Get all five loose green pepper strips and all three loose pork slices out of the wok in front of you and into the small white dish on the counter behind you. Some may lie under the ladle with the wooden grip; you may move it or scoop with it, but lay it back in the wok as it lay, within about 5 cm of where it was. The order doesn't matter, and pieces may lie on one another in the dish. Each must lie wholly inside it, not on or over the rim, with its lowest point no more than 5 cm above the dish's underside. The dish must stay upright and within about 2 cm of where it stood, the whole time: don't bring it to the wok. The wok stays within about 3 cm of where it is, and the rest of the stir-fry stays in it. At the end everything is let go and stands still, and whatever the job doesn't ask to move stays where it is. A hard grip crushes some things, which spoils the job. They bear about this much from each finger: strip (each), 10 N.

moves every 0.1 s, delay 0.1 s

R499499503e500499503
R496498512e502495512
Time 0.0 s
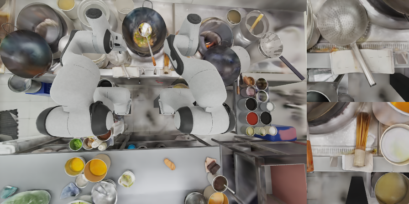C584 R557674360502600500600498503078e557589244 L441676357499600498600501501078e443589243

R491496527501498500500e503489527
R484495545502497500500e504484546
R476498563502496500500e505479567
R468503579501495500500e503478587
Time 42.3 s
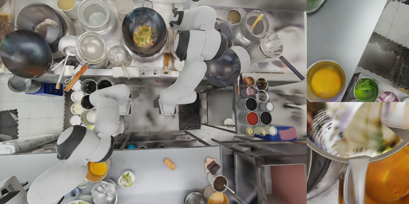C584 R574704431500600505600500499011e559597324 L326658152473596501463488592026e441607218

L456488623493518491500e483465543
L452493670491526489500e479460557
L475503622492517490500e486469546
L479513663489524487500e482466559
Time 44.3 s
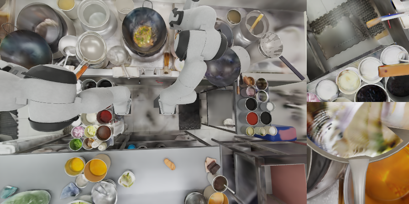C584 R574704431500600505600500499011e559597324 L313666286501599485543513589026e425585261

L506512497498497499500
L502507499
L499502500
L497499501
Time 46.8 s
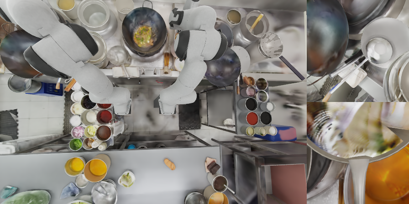C584 R574704431500600505600500499011e559597324 L338665398459591493579539547026e430591309

L577536604501519500500e516527551
L626559628503527497500e525539562
L592542590502519498500e519530545
L642565604503526494500e529542553
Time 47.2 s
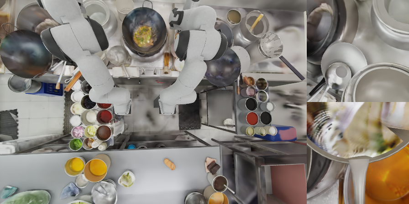C584 R574704431500600505600500499011e559597324 L370682432460592505589537526026e435599324

L602546572502518495500e522533539
L648566578503523490500e530544544
L605546554503516493500e522534532
L645563553503520488500e529544536
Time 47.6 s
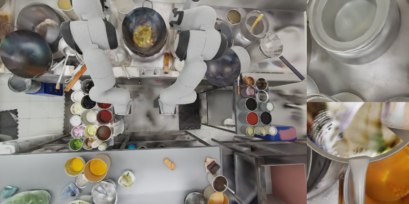C584 R574704431500600505600500499011e559597324 L404698451468594513595531508026e442608335

L602543536502513491500e522533526
L634555532502516487500e528542528
L593537523502510491500e521532520
L617545517502512487500e525538520
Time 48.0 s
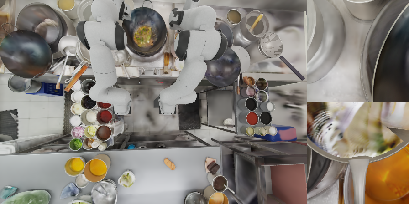C584 R574704431500600505600500499011e559597324 L442716460481596518598520492026e448618342

L623546509501512486500e527540519
L621543504500511485500e527539517
L594533502500508488500e523533513
L554518505501504493500e515523508
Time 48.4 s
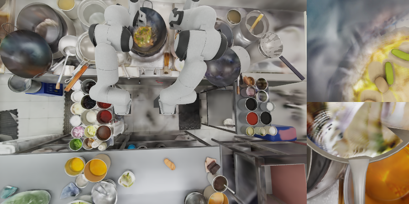C584 R574704431500600505600500499011e559597324 L477730460497598519598507480026e455626347

L521505509501501497500
L504496511
L501493510
L502494507
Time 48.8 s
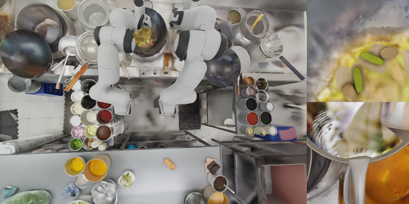C584 R574704431500600505600500499011e559597324 L485734460501598520598503478026e457631349

L504496505
L504498503
L503499501
L502500500
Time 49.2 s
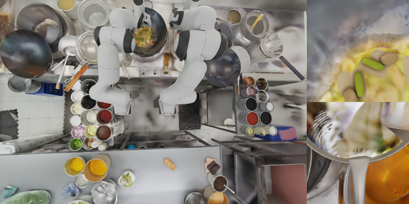C584 R574704431500600505600500499011e559597324 L486733462502598521598502479026e457631349

hold
hold
hold
hold
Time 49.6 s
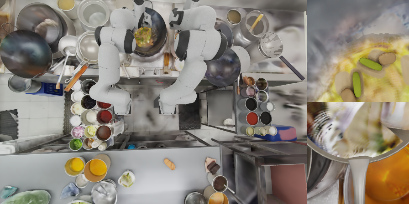C584 R574704431500600505600500499011e559597324 L486733462502598520598503478026e458632349

hold
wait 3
L501514503
L502529507
L502539510
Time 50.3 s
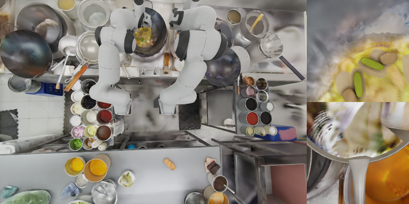C584 R574704431500600505600500499011e559597324 L486734462501598520598503478026e458634350

L502536511
L502534512
L502528513
L502523513503500499500
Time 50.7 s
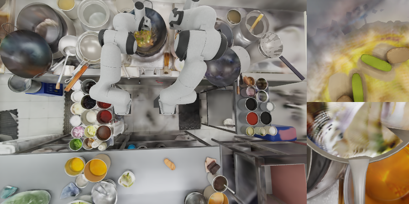C584 R574704431500600505600500499011e559597324 L486745463501598518598503478026e459641352

L502519512503500499500
L502516511503500499500
L502513510503500499500
L502511509503500499500
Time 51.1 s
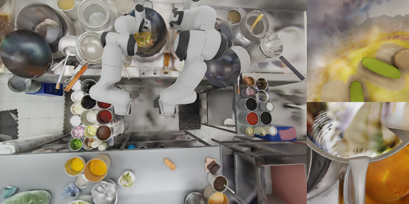C584 R574704431500600505600500499011e559597324 L486750465501598518598503478026e459646354

L502511509503500499500
L502510508
L502511508
L501508507
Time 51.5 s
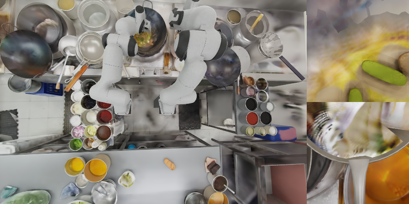C584 R574704431500600505600500499011e559597324 L486753466501598518598503478026e459650354

L501505506
L501502506
L501500505
L501500505
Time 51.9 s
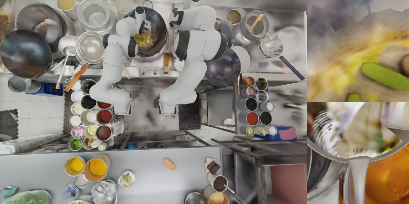C584 R574704431500600505600500499011e559597324 L487754466501598518597503478026e459652355

L500500504
L500501503
L500501502
hold
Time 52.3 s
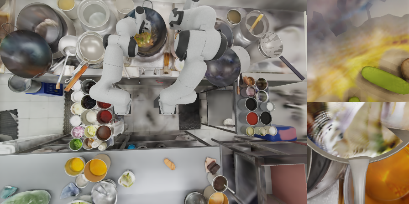C584 R574704431500600505600500499011e559597324 L487754467502598520598503478026e459652355

hold
hold
hold
L500500500500499500483
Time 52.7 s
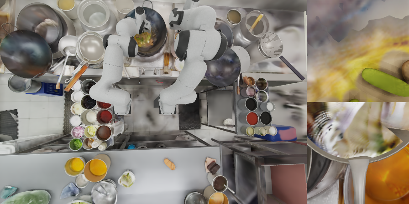C584 R574704431500600505600500499011e559597324 L487754467502598521598503478026e459652355

L500500500500499500483
L500500500500500500493
hold
hold
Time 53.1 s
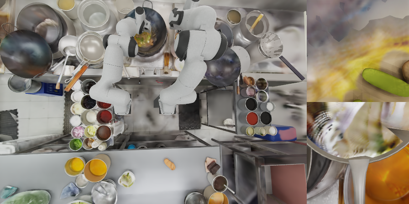C584 R574704431500600505600500499011e559597324 L487754467502598521598503478008e459652355

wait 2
L500484497
L499467494
L499451492
L498440489
L497434485
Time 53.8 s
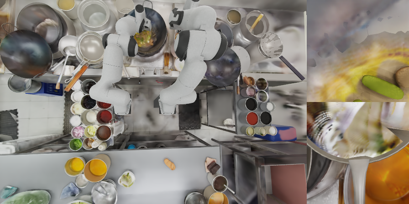C584 R574704431500600505600500499011e559597324 L487746470503597524598503478008e459647354

L496435481496499501500
L496453479495499501500
L496471479495499501500
L496488480495499501500
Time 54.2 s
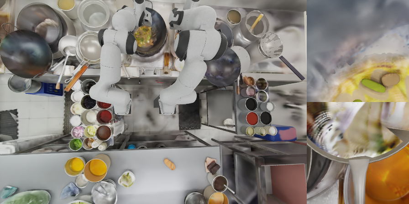C584 R574704431500600505600500499011e559597324 L487730470502597525598503478008e459638351

L497497481495499501500
L497499483495499501500
L497497485496499500500
L498495488497499500500
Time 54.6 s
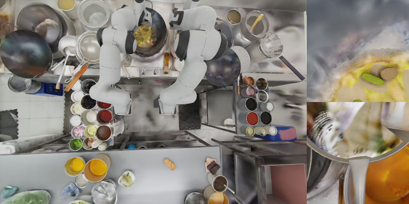C584 R574704431500600505600500499011e559597324 L487731467502597523597503478008e458635350

L498494491
L499495494
L500498497
hold
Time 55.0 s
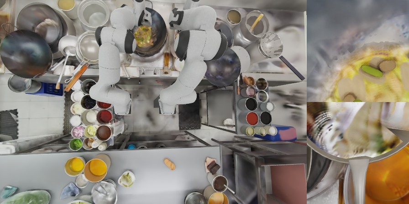C584 R574704431500600505600500499011e559597324 L486729464501598521598503479008e458632349

L501503501
L501503502
L500502503
L500502504
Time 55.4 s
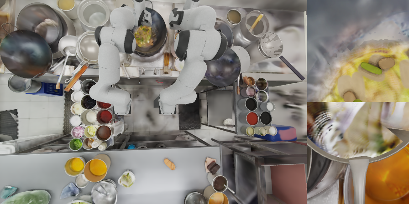C584 R574704431500600505600500499011e559597324 L486729464502598520598503479008e458632349

L500502504
L501502504
L501502504
L501502504
L501502504
L501502504
L491498505500500501500e499501501
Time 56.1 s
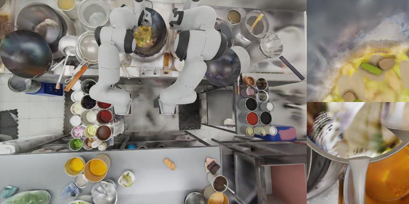C584 R574704431500600505600500499011e559597324 L486729464502598520598502479008e457632349

L464488507501498505500e493493498
L422471509501494510500e485480493
L371449505500489516500e475464486
L390453500499491514500e479465486
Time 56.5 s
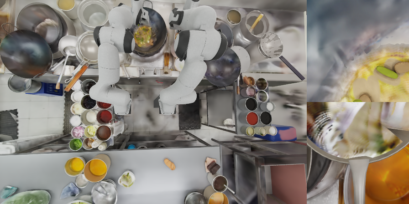C584 R574704431500600505600500499011e559597324 L471726468495597522599508485008e454630349

L358433485498487517500e472451476
L403449479497492512500e482458478
L362431459496485515500e476446467
L401448461496489511500e484456472
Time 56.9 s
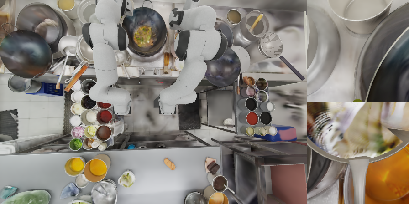C584 R574704431500600505600500499011e559597324 L433710469480596521598521498008e446622345

L351425435495481514500e475444458
L392443443495486509500e482455464
L347422407494478510500e474444449
L393442422495484506500e482455457
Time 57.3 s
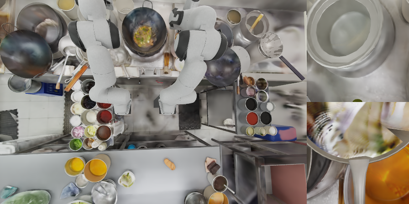C584 R574704431500600505600500499011e559597324 L392692456465593513593533515008e439611338

L356425379495475506500e475446439
L403446402496482503500e483458450
L376436354495473501500e478451431
L419456386496481499500e486463444
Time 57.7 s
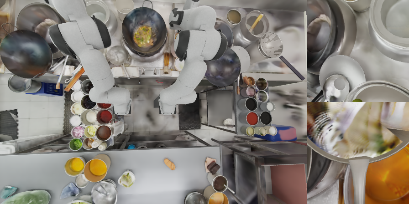C584 R574704431500600505600500499011e559597324 L352672428457590501584540536008e432601326

L401452337497473496500e483459425
L439470377498481495500e490469440
L430472330499473491500e487466421
L461485374500481491500e492475437
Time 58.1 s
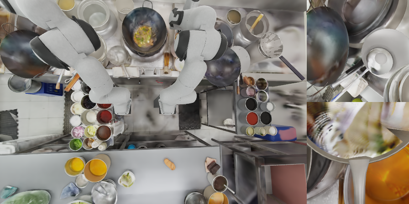C584 R574704431500600505600500499011e559597324 L322659388459590487573541555008e427592311

L460491333501475488500e492475420
L482498379502483490500e497481436
L486508347503479486500e498483422
L501510392504486488500e501488439
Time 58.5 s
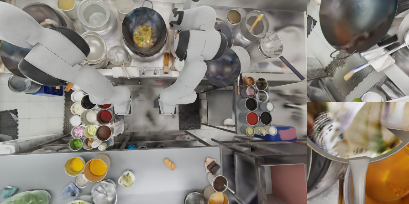C584 R574704431500600505600500499011e559597324 L308655351469593479561536570008e424587297

L507521368505482484500e502490427
L518530361507481482500e505494420
L521528392506486484500e504496433
L529536396509487483500e505499429
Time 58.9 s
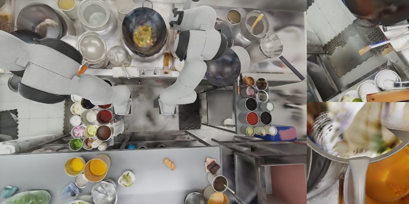C584 R574704431500600505600500499011e559597324 L305659307487596476547527584008e424585280

L535537421510490485500e506502434
L533533445508493487500e506503447
L526525469506497491500e504503461
L519516488504500494500
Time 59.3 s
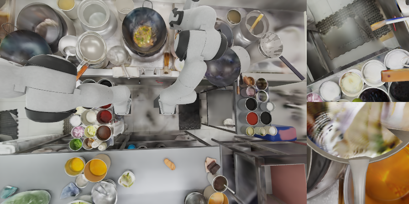C584 R574704431500600505600500499011e559597324 L311666286499598483539516591008e424585268

L514511498502502496500
L512510501501502497500
L511510501501502497500
L511510501501502497500
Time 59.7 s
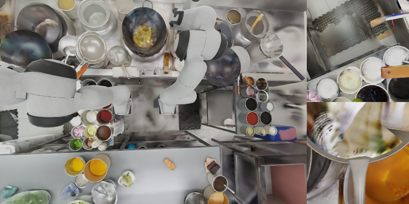C584 R574704431500600505600500499011e559597324 L312667285500599484540515591008e425585265

L510508500501501497500
L507505499
L504502499
hold
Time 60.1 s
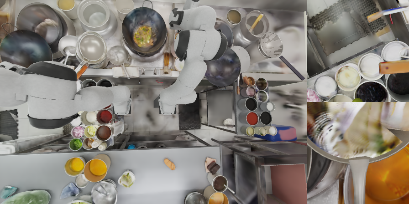C584 R574704431500600505600500499011e559597324 L315669286503599484542514590008e425585263

hold
hold
L495497493500498501500e500500499
L486488473502494503500e501502491
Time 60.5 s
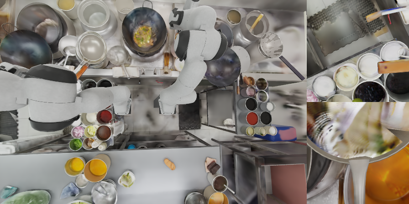C584 R574704431500600505600500499011e559597324 L315669285503599485541512590008e425585261

L475475440506488507500e503504477
L464461397510481511500e507508460
L463452350513474515500e513514443
L474461379512480513500e512512451
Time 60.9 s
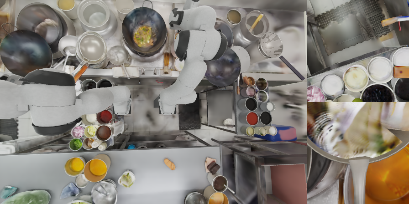C584 R574704431500600505600500499011e559597324 L307662262498599489524511596008e426587254

L487465350513476515500e518518442
L494476401509485511500e514514460
L507479356508477513500e518520453
L505483396505484510500e513515468
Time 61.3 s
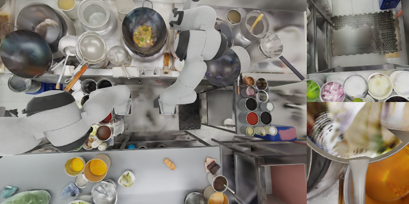C584 R574704431500600505600500499011e559597324 L307657221490600499500501600008e431592239

L529490341506475512500e522524456
L524491383504482511500e518518467
L558505333505473512500e528529456
L544502379503481510500e522523467
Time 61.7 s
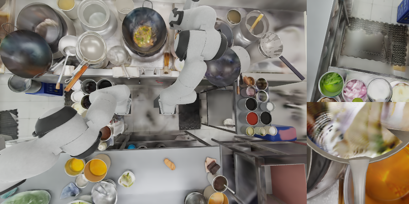C584 R574704431500600505600500499011e559597324 L318659180484599501475495597008e436598228

L585521337503472509500e531535458
L562512384502480508500e523527470
L607533352502472506500e532538463
L578520395500481506500e524528474
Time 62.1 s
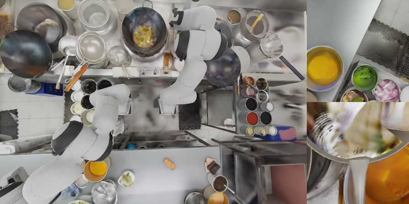C584 R574704431500600505600500499011e559597324 L343672140482598501450490586008e444607217

L626542372499473503500e534539470
L591524409498481504500e525528480
L637546396498475501500e533538478
L598525426497483502500e524527485
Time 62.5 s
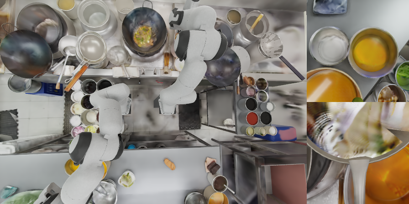C584 R574704431500600505600500499011e559597324 L378690112485599501430488570008e453618209

L639544420497478498500e531537484
L599523442496485500500e523526490
L632538442496481496500e528533490
L593517457495487499500e520523494
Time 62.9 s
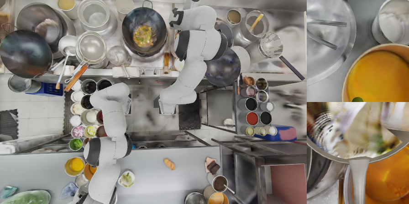C584 R574704431500600505600500499011e559597324 L410708098490599503418490556008e460627205

L619528459495484496500e524528495
L626530467496484494500e526530496
L599515471495488496500e520521498
L590510476494490497500e519520499
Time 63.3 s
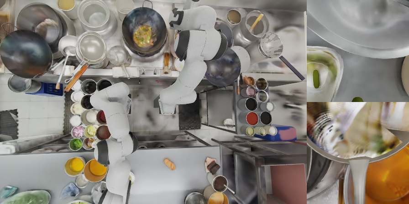C584 R574704431500600505600500499011e559597324 L443726093498600505409496542008e466636203

L564497478493493498500e513512501
L543484478493496499500e508504501
L526475478492499500500
L516469478492500501500
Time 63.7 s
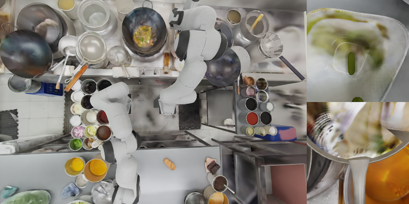C584 R574704431500600505600500499011e559597324 L460735093501600507406498535008e470642202

L513467478492501501500
L513467479492501501500
L513468479492501501500
L512471483493500501500
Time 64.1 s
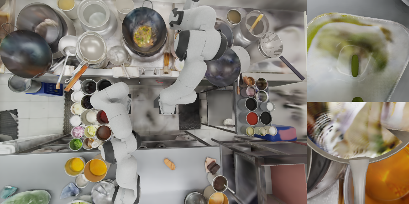C584 R574704431500600505600500499011e559597324 L461733091501600505406499535008e470642202

L508479490496500501500
L503488497
L500496502
L498501504
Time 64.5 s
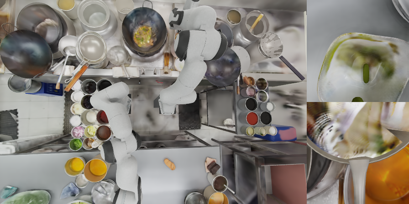C584 R574704431500600505600500499011e559597324 L464727087501600499406502535008e470642202

L498503505
L498503505
L498502504
L499501503
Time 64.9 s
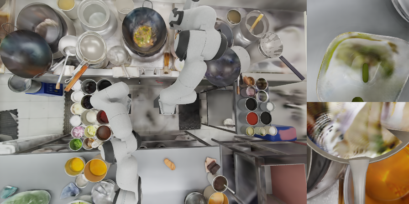C584 R574704431500600505600500499011e559597324 L464727087501600500406501535008e470641202

hold
hold
hold
hold
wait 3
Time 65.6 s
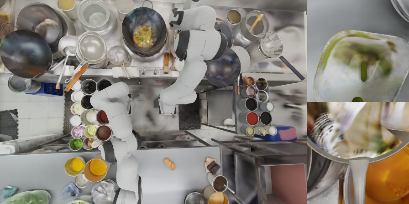C584 R574704431500600505600500499011e559597324 L464727088500600500406500535008e470641202

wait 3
L499515498
L498530495
L498534494
L498545491
L498551488
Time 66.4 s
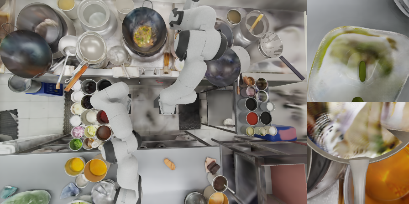C584 R574704431500600505600500499011e559597324 L463733089499600502406499535008e470644202

L499546486
L499548485
L501551485497500498500
L502544485497500498500
